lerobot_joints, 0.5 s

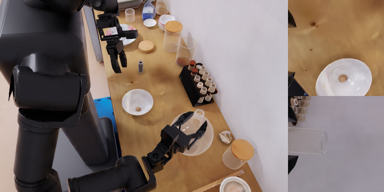R joints 23 -26 4 -104 -18 -17 22, 431 -198 211, 85 53 0, 53 -85 7, 53. L joints 33 61 9 -139 85 67 16, 197 198 115, 12 -44 -89, -48 -81 34, 68. Camera 141 -545 935, 13 56 -82, 97 -22 0
{"right_j1.pos": 22.7, "right_j2.pos": -26.3, "right_j3.pos": 3.5, "right_j4.pos": -104.5, "right_j5.pos": -18.3, "right_j6.pos": -16.8, "right_j7.pos": 21.9, "right_grip.pos": 56, "left_j1.pos": 33.1, "left_j2.pos": 61.0, "left_j3.pos": 9.3, "left_j4.pos": -139.4, "left_j5.pos": 85.4, "left_j6.pos": 66.8, "left_j7.pos": 16.2, "left_grip.pos": 72}

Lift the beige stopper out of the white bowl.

{"right_j1.pos": 27.3, "right_j2.pos": -28.8, "right_j3.pos": 1.1, "right_j4.pos": -109.7, "right_j5.pos": -20.4, "right_j6.pos": -13.2, "right_j7.pos": 21.3, "right_grip.pos": 83, "left_j1.pos": 33.1, "left_j2.pos": 61.0, "left_j3.pos": 9.3, "left_j4.pos": -139.4, "left_j5.pos": 85.4, "left_j6.pos": 66.8, "left_j7.pos": 16.2, "left_grip.pos": 71}
